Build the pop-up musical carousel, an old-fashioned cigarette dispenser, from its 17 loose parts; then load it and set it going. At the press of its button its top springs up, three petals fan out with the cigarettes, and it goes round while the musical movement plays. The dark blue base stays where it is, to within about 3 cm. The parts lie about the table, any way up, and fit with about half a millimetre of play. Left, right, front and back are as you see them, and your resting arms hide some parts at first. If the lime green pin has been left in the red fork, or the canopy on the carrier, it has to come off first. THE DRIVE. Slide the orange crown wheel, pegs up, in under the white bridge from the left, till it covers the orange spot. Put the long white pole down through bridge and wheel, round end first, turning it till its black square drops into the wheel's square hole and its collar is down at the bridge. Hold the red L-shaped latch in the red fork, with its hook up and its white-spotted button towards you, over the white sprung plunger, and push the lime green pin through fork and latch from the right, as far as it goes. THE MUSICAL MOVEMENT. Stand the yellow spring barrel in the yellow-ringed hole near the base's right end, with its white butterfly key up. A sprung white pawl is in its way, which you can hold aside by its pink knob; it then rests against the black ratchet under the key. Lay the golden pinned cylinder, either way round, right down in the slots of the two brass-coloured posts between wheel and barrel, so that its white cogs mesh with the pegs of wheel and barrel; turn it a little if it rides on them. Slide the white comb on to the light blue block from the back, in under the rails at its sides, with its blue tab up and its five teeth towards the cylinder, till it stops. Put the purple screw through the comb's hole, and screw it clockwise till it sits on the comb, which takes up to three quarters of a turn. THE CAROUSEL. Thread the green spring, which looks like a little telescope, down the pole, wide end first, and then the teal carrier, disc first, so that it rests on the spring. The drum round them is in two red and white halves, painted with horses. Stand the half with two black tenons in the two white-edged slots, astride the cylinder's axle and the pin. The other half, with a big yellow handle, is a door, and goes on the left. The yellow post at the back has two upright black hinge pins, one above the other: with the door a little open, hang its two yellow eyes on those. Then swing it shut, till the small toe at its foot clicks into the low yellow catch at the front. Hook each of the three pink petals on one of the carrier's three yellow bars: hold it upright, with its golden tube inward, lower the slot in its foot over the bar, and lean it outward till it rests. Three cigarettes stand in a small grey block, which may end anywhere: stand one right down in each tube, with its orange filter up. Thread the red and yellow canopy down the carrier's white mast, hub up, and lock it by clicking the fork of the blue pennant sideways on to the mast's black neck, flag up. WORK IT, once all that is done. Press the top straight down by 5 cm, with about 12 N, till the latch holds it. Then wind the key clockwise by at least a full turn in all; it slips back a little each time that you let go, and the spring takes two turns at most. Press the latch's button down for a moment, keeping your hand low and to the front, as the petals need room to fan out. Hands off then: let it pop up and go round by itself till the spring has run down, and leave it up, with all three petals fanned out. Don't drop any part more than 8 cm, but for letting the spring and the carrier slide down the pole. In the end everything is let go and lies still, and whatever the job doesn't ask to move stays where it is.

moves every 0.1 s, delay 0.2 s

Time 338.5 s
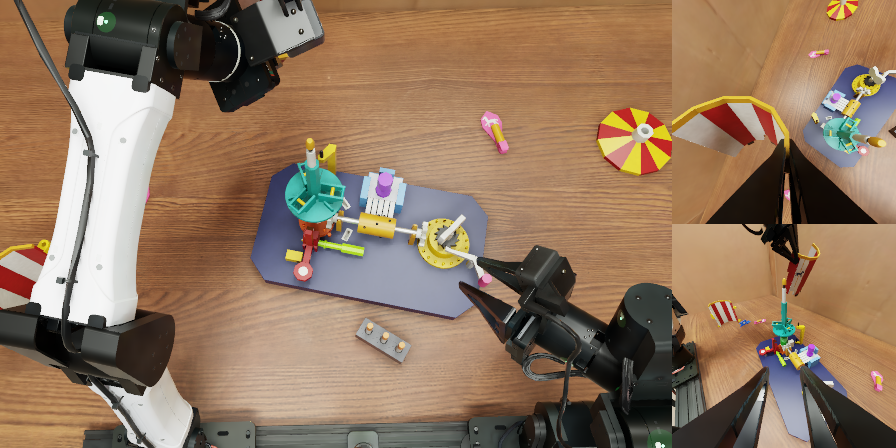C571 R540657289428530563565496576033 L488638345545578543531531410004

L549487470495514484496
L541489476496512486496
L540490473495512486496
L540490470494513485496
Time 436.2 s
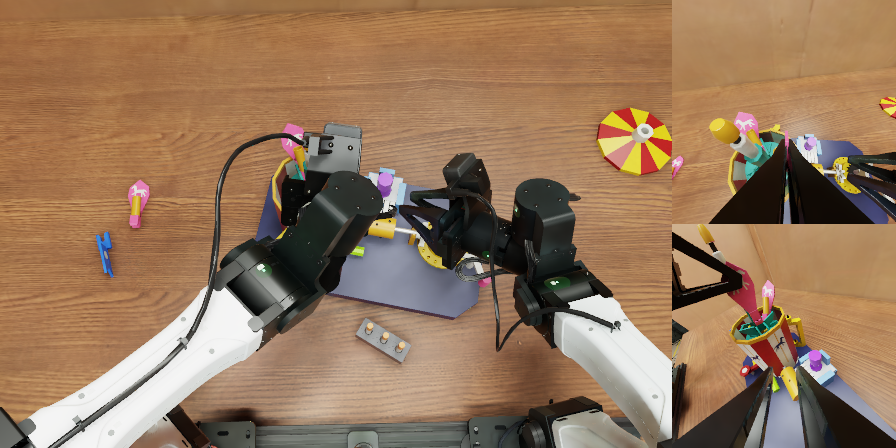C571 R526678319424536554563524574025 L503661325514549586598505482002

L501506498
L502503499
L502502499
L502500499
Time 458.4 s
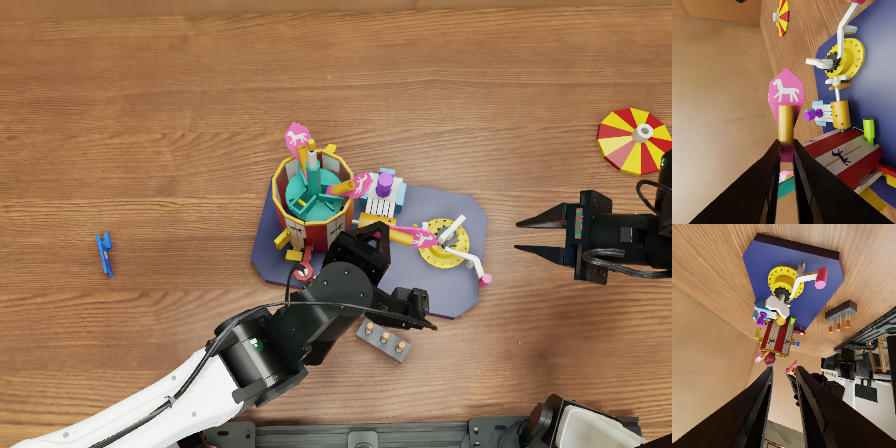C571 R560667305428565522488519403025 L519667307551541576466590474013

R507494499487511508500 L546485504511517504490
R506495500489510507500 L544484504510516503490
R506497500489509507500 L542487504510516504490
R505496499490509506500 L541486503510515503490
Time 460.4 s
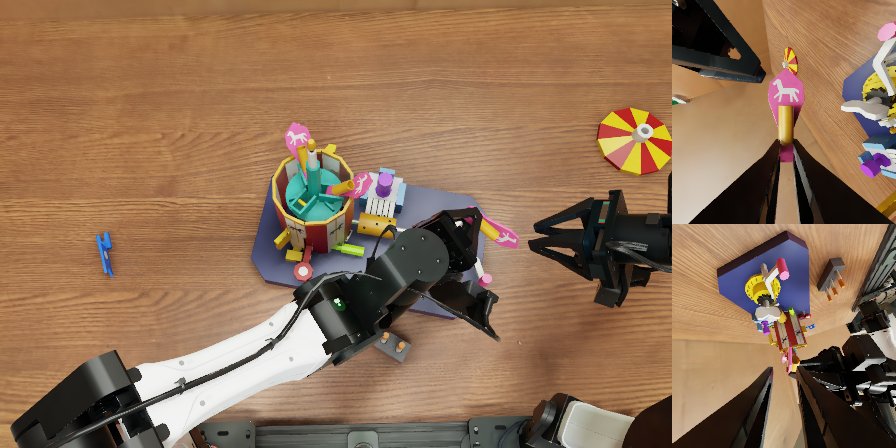C571 R564667305422559522458477412025 L544666310568537563450587503013

R494502495
R495502496
R497501497
R498500498
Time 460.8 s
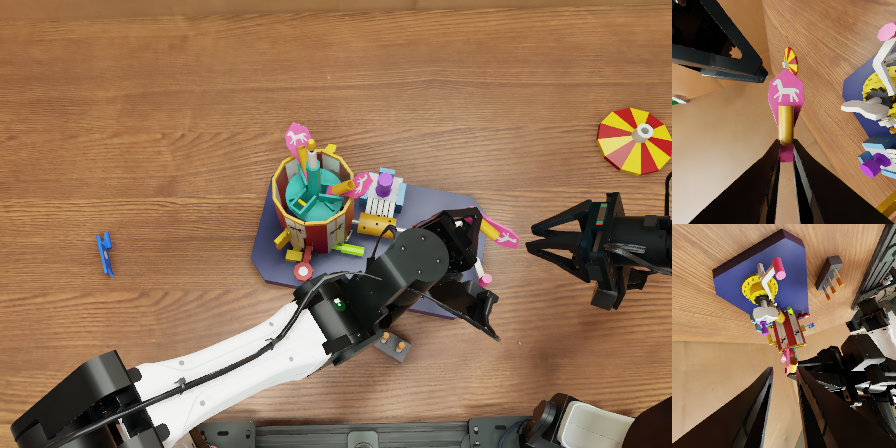C571 R563667304421558521458475413025 L544666310568537563450587503013

hold
hold
hold
hold
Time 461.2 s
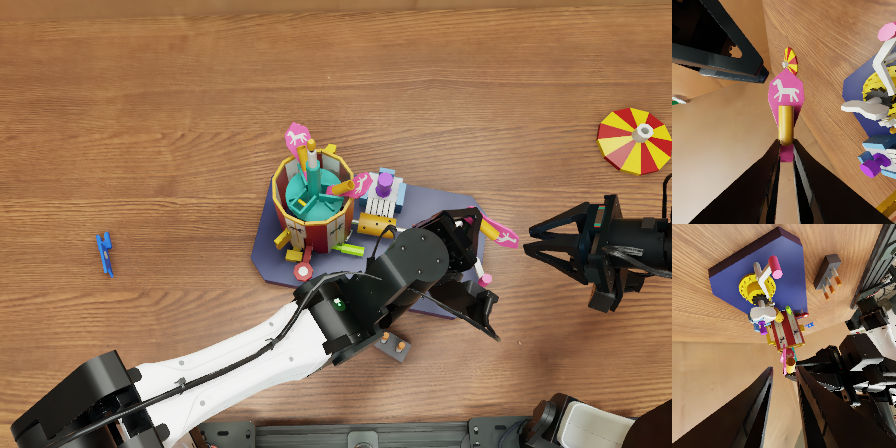C571 R562667304421557521458475413025 L544666310568536563450587503013

R495504502501500499500
R490506504502499499500
R489505502
R490505502
R492505502499501501500
R492505501
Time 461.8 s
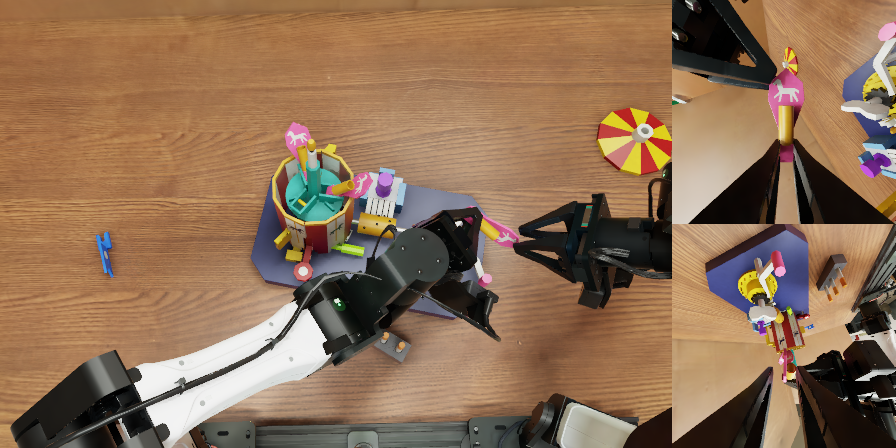C571 R559669305421558522460478411025 L544666310568536563450587503013

R493503501
R494503501
R494504502
R495504501
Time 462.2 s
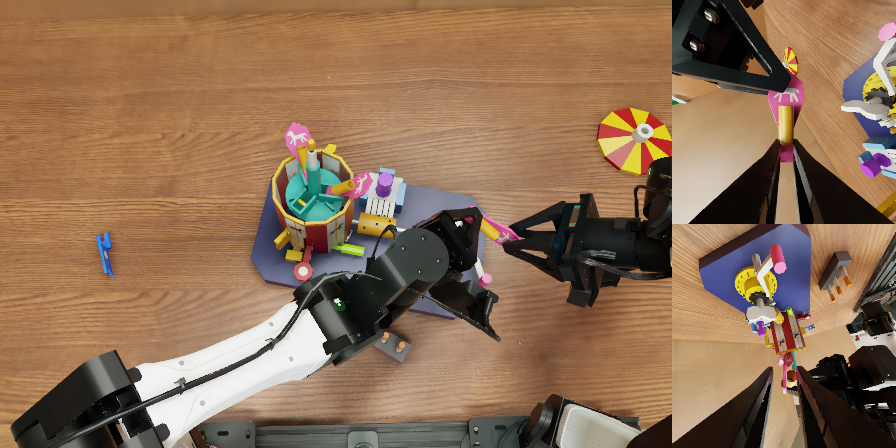C571 R557671306421557522460479411025 L544666310568536563450587503013

R497502500
hold
hold
hold
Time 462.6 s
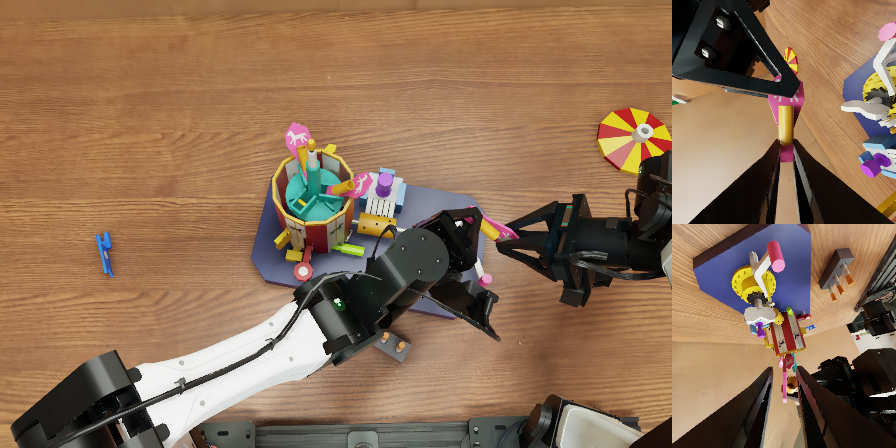C571 R555672306421557522459477412025 L544666310568536563450587503013

R500500500500500500475
R500500500500500500475
R500500500500500500493
hold
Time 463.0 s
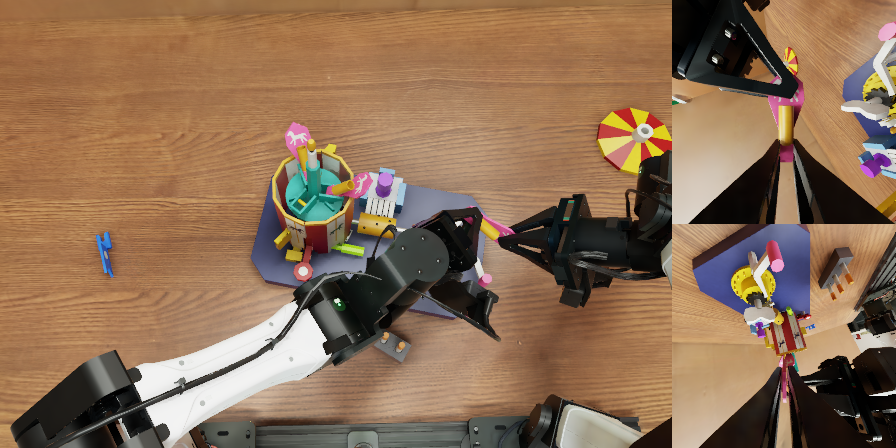C571 R555672306421557522459477412002 L544666310568536563451587503013

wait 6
L500500499500500500514
L500500499500500500512
L499500500500500500510
hold
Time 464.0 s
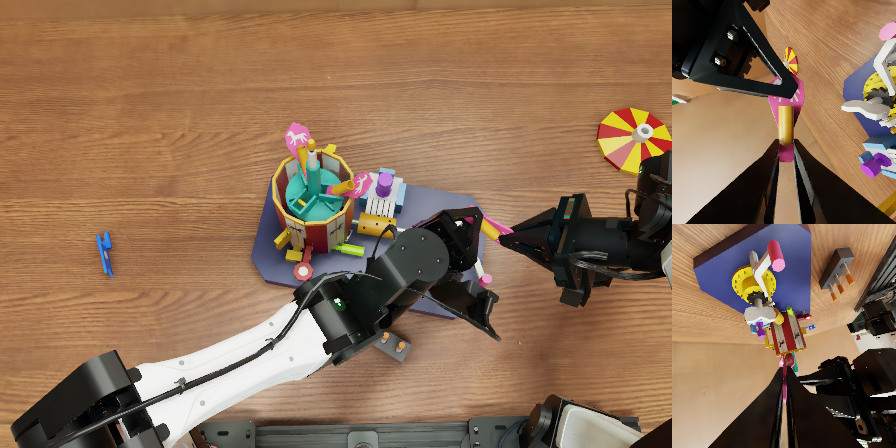C571 R555672306421557522459477412002 L544666310568536563451587503024

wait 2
L494497494
L488494489
L482491484
L478492479
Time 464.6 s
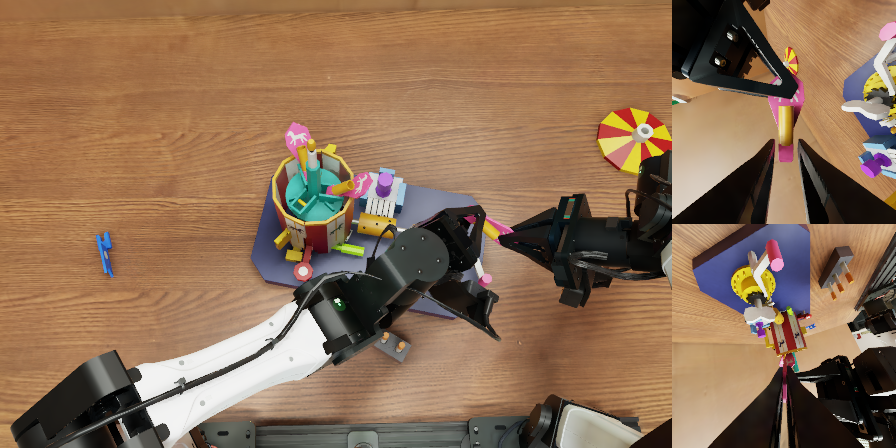C571 R555672306421557522458477412002 L544665310568536563451587504024

L473495481497498500500
L469497486495496498500
L463502497490492495500
L458506505485489492500
